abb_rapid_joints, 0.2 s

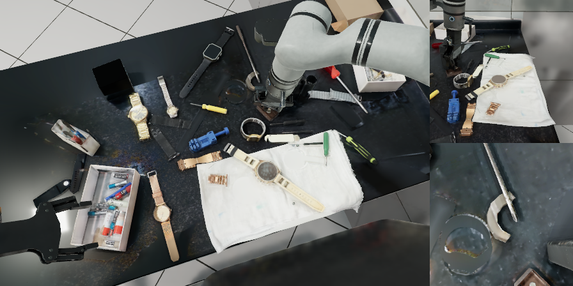R joints 70 91 -142 -56 -107 -71 248, 432 -166 31, 16 -6 -99, -34 -94 1, 10. L joints -12 -64 100 65 52 96 -76, 247 250 182, 0 -82 -58, -100 0 0, 62. Camera 130 65 703, 35 -11 -93, -29 -96 0
T_ROB_R: MoveAbsJ [70.4,91.4,-142.3,-56.1,-107.1,-71.3,248.5], vmax, fine, tool0;
T_ROB_R: g_MoveTo 9.7;
T_ROB_L: MoveAbsJ [-11.6,-63.6,99.5,65.2,52.2,95.6,-76.0], vmax, fine, tool0;
T_ROB_L: g_MoveTo 62.5;

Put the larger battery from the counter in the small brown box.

T_ROB_R: MoveAbsJ [69.7,91.6,-142.5,-55.3,-107.4,-70.1,247.4], vmax, fine, tool0;
T_ROB_R: g_MoveTo 8.2;
T_ROB_L: g_MoveTo 62.4;
